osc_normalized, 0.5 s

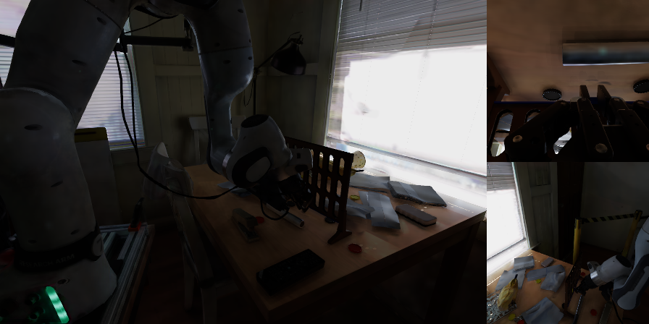R 554 224 48, 50 23 -84, -40 91 1, 17. Camera 260 -430 422, 15 94 -31, 99 -16 0

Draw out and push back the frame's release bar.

[-0.050, -0.020, 0.000, 0.000, 0.000, 0.000, 0.89]
